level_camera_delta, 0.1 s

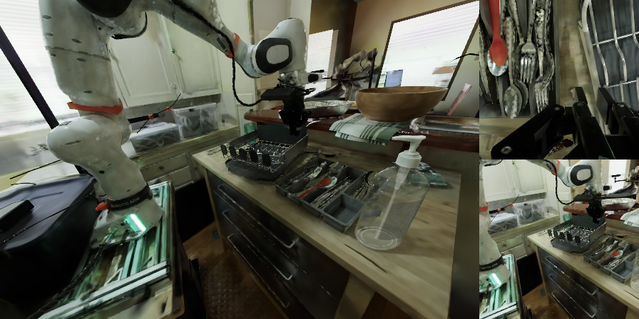R 199 191 601, 9 100 4, -54 2 84, 16. Camera 383, -5 43 90, 99 11 0

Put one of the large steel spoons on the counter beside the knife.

R570523443503501499501
